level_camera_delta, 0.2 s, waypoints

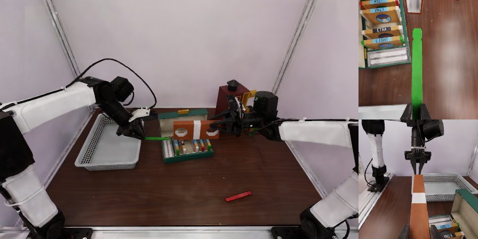R 122 401 470, -100 7 -2, -2 0 100, 21. L -142 460 460, 53 85 -2, 2 -4 -100, 11. Camera 659, 0 63 77, 100 0 0

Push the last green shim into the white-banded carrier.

R500500500500500500479 L505487505506500496489
